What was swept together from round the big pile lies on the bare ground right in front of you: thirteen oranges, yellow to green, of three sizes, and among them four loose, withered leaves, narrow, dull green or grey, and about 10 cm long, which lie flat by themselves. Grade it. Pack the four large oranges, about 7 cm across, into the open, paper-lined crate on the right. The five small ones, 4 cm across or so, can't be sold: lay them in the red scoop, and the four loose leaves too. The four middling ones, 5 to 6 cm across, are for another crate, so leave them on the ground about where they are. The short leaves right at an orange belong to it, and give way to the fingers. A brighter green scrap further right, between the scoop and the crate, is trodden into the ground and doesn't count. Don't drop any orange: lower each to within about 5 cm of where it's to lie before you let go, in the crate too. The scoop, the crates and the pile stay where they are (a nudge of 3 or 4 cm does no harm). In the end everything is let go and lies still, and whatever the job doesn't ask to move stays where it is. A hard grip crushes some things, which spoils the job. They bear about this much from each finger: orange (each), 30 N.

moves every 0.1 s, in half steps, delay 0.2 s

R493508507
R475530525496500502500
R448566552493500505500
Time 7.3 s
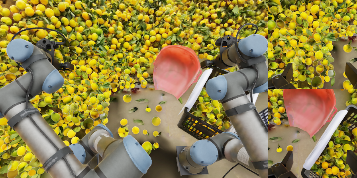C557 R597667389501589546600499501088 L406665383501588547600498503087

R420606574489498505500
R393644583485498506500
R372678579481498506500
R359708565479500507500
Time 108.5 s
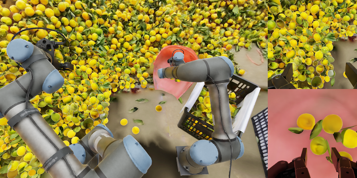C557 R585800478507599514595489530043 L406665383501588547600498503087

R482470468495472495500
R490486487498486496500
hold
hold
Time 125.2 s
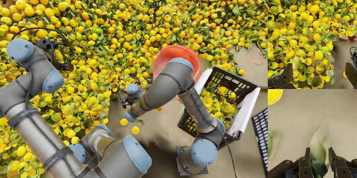C557 R497803400500600500465501594032 L406665383501588547600498503087

R576418568500546500500
R579426571500546500500
R581428573500546502500
R552454548500530502500
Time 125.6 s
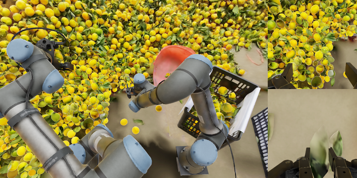C557 R511789412501600499494501600032 L406665383501588547600498503087

R523478522500514502500
hold
hold
hold
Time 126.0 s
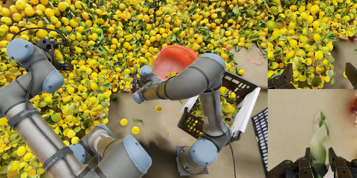C557 R516785416500600499504501600032 L406665383501588547600498503087

R513508527500510500500
R559532590500534500500
R630568668500568500500
R706602714500594498500
R654576645500568498500
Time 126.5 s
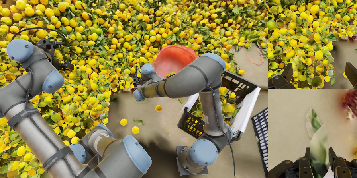C557 R525789430500600500522500598032 L406665383501588547600498503087

R674580625500566498500
R677580604500560500500
R694584606500564500500
R595544541498530500500
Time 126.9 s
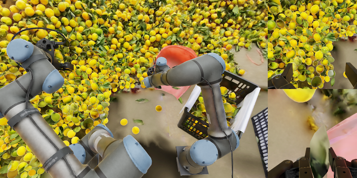C557 R558804458500600500564500577032 L406665383501588547600498503087

R525514507498508500500
R502504498
hold
R502504498
